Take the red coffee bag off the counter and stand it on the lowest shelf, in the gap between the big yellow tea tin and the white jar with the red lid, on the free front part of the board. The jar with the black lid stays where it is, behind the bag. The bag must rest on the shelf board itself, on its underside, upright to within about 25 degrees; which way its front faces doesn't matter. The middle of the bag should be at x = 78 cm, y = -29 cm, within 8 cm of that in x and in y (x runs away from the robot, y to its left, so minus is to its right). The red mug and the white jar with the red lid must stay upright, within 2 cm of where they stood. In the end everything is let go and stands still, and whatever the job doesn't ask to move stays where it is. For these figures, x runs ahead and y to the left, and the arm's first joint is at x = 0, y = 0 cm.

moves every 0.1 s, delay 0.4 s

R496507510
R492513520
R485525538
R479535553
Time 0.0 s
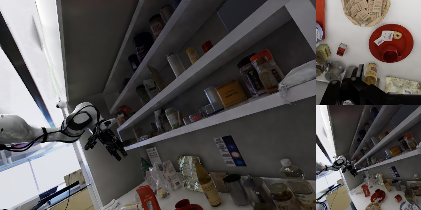C493 R445520451525597506440510579088e348457358

R474545565
R472550572
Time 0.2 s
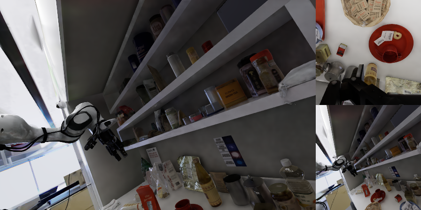C493 R445520452525597506440511579088e348457358

R473553575502507496500
R475552576503512491500
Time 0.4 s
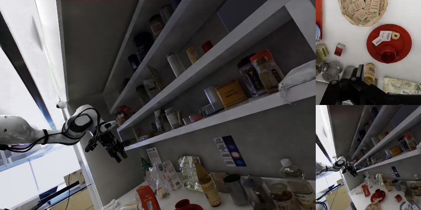C493 R443523457526596506439511579088e350456360

R477551577504517487500
R478549576505519486500
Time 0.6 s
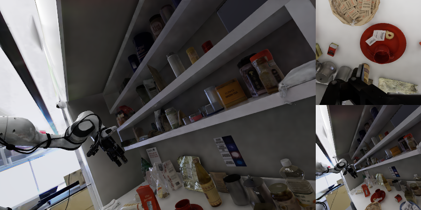C493 R440528463526596506439512579088e352455362

R487534559505514491500
R489534559506514492500
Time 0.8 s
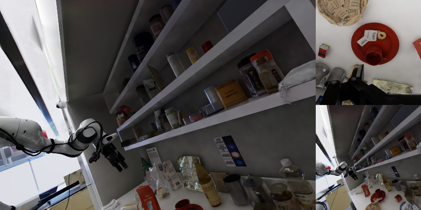C493 R435536473527596506440511580088e356454367

R497522545505511495500
R492530553505514493500
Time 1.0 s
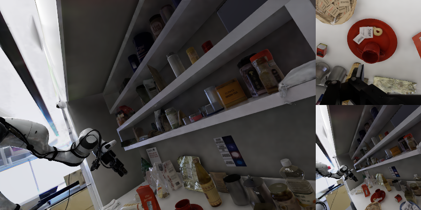C493 R429546485537593504450517585088e362453376

R486540560505517491500
R480550570505520488500
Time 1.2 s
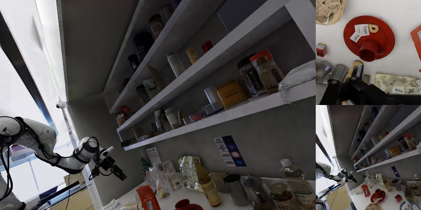C493 R426552493543590502457518588088e368453383

R475561576505522488500
R475569578505523488500
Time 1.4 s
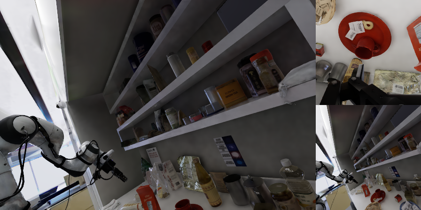C493 R425556499548588503463518591088e376454388

R478575575504524487500
R481577572504524485500
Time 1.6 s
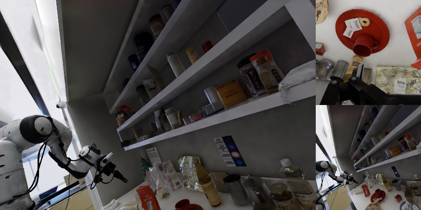C493 R424559504552585502468518593088e383455393

R486573562503522485500
R489567552503520486500
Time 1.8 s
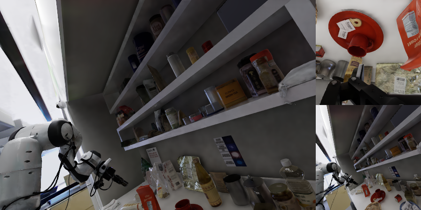C493 R419568515560580499481516597088e394464408

R495554538502515490500
R500542527502511493500
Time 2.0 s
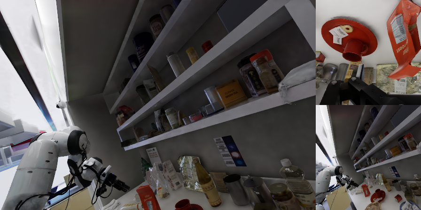C493 R415575523563577496489515598088e397472419

R504523518501507496500
R506507513501505498500
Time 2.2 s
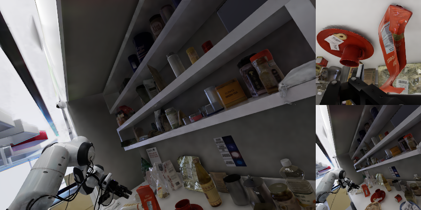C493 R412589533569571489502513599088e393488435

R505497509501503498500
R504493507
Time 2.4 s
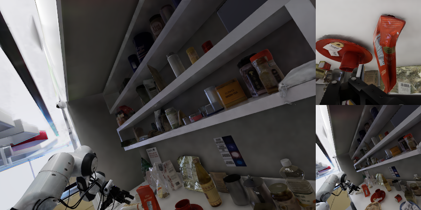C493 R410599537572568485509512599088e389499443

R502494504
R501495503
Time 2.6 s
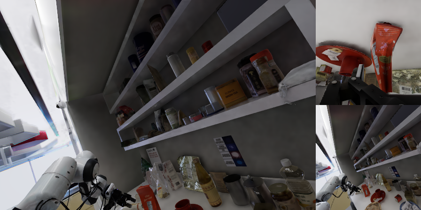C493 R410604539572568483512512599088e388505446

R501497503
R501499502
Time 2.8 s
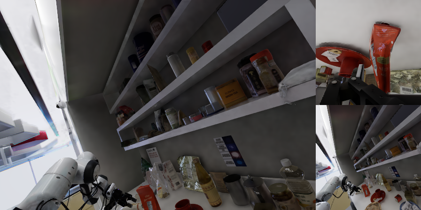C493 R411604540571568483513511599088e388507446

R502500502
R502501501
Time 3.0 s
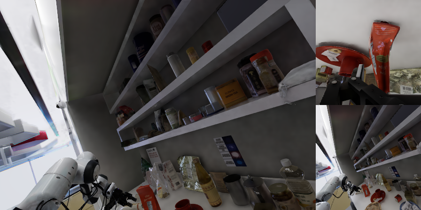C493 R411603540572568483514510598088e387507446

hold
hold
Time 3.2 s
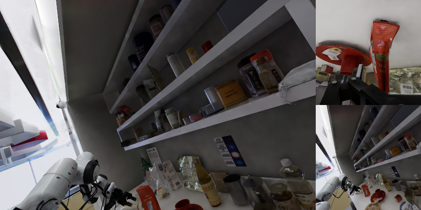C493 R411602541572567482515510598088e387507446

hold
hold
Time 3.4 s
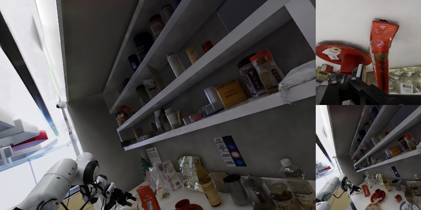C493 R411603541573566482515510598088e386508447

hold
R510506495
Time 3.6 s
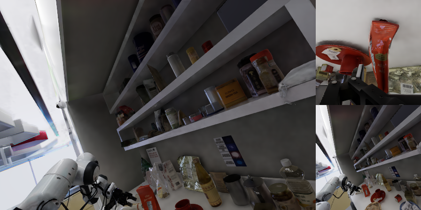C493 R411603541573566482515510598088e386508447

R520513491
R533521487500498501500
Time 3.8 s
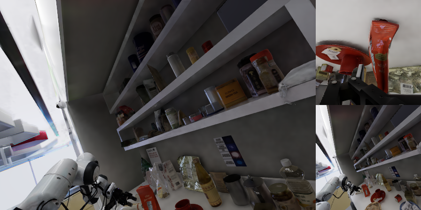C493 R411603541573566482515510598088e386508447

R542528485500497501500
R542528486501497502500
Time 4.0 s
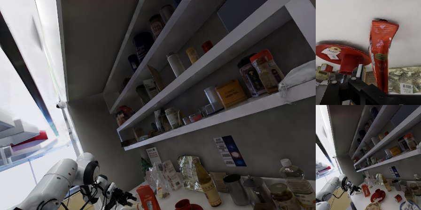C493 R411603541573566482515511598088e386508447

R537525488501498502500
R524518491501498502500
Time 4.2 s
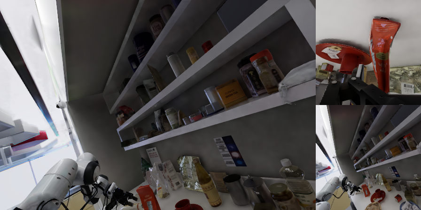C493 R414604540573565481515511598088e387508447

R514512494502498502500
R505508497502498502500
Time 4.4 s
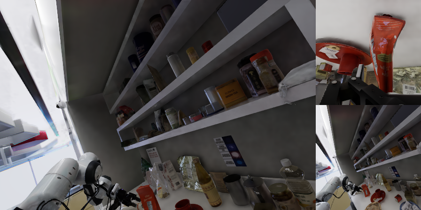C493 R420607538574565481515512598088e390509446

R500506498502498502500
R499504498502498502500
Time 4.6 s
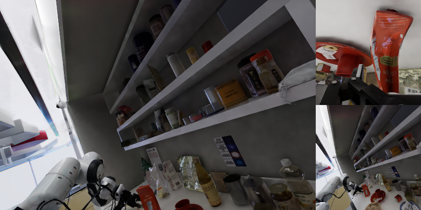C493 R427611537574565481515512598088e393509446

R499504498502499502500
R499504498502499502460
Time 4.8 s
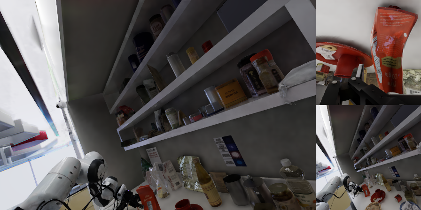C493 R429612536574565481515512598088e394509445

R500503497502499502460
R501501497501500501460
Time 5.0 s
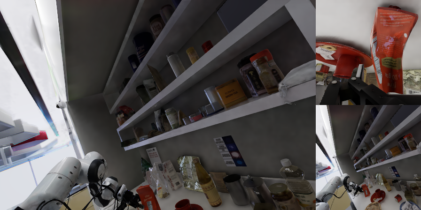C493 R429612536574565481514512598088e395509445

R501498497501500501460
R500496498501500500460
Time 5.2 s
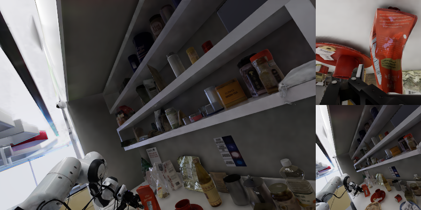C493 R429613536574565482513512598087e395509445

R498496499501500500460
R498498499501500500460
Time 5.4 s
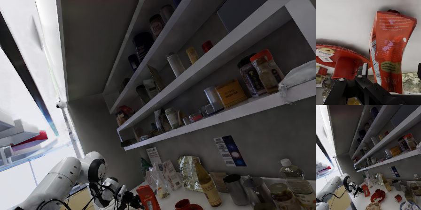C493 R429614536573566483513512598072e395509445

R498500500500500500460
R499501500500500500468
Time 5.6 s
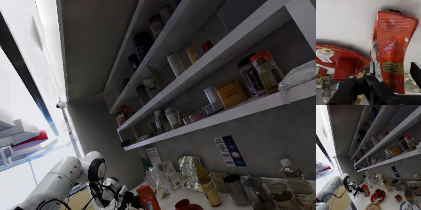C493 R429614536573566483513512599058e396508445

R500501500500501500472
R500501500500501500472
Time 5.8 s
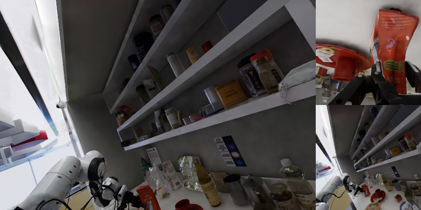C493 R429613536573566483512511599040e396507444

R500501500500500500472
hold
